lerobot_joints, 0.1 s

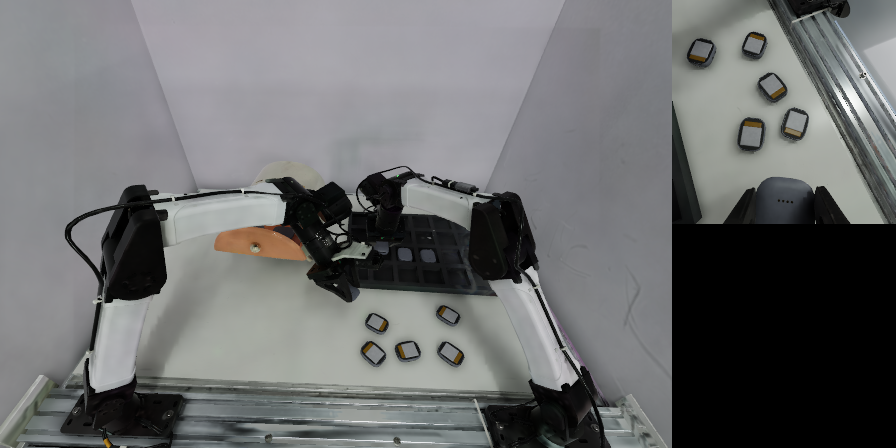R joints 34 138 122 -61 9 34, 444 -128 66, 26 -1 -97, 1 100 -1, 42. L joints -52 119 105 -58 37 54, 203 -28 162, -32 -55 -77, -90 42 8, 40. Camera -174 2 672, 75 1 -66, 2 -100 2
{"right_j1.pos": 34.2, "right_j2.pos": 138.0, "right_j3.pos": 121.7, "right_j4.pos": -61.2, "right_j5.pos": 9.1, "right_j6.pos": 33.8, "right_grip.pos": 44, "left_j1.pos": -52.3, "left_j2.pos": 119.2, "left_j3.pos": 104.8, "left_j4.pos": -58.2, "left_j5.pos": 36.9, "left_j6.pos": 54.4, "left_grip.pos": 42}

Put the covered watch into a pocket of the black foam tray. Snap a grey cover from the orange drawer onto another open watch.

{"right_j1.pos": 33.6, "right_j2.pos": 138.3, "right_j3.pos": 121.8, "right_j4.pos": -61.1, "right_j5.pos": 9.3, "right_j6.pos": 34.8, "right_grip.pos": 38, "left_j1.pos": -55.8, "left_j2.pos": 121.6, "left_j3.pos": 103.0, "left_j4.pos": -51.1, "left_j5.pos": 38.2, "left_j6.pos": 56.4, "left_grip.pos": 37}
